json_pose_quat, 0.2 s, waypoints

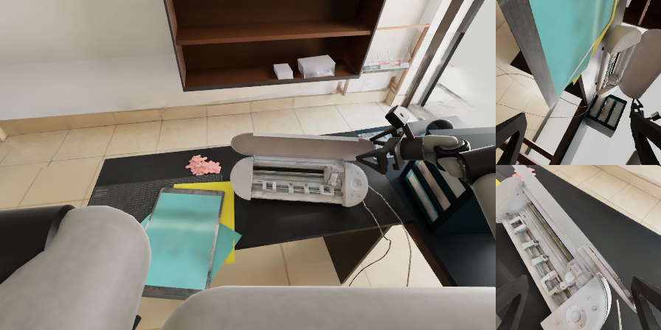R 560 -264 227, 56 63 -54, 76 -64 3, 89. L 209 314 92, 73 -55 -40, 46 -3 89, 89. Base. Camera 66 58 687, 69 1 -73, 1 -100 -1
{"right": {"position": [0.560, -0.264, 0.227], "rotation": [0.187, -0.793, -0.377, -0.439], "gripper": 0.089}, "left": {"position": [0.209, 0.314, 0.092], "rotation": [0.518, 0.695, 0.466, 0.180], "gripper": 0.089}, "base": [0.000, 0.000, 0.000]}

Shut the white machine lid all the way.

{"right": {"position": [0.534, -0.257, 0.220], "rotation": [0.175, -0.804, -0.374, -0.427], "gripper": 0.090}, "left": {"rotation": [0.517, 0.695, 0.466, 0.179], "gripper": 0.090}}
